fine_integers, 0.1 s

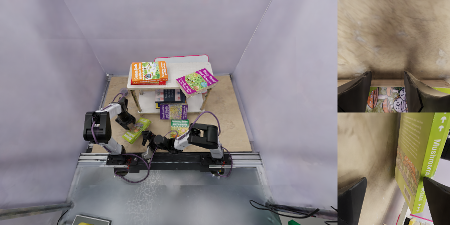R 141 157 55, 28 86 -43, 21 39 90, 85. L 238 284 16, 3 6 -100, 79 -61 -2, 50. Camera -176 -3 952, 49 1 -87, 0 -100 -1
14109,15711,5519,5053,25095,15955,8523,23792,28372,1641,-27792,-13679,-784,4987

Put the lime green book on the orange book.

15092,17530,10222,4447,23070,18560,8645,20846,26028,2330,-28290,-13581,1538,5092
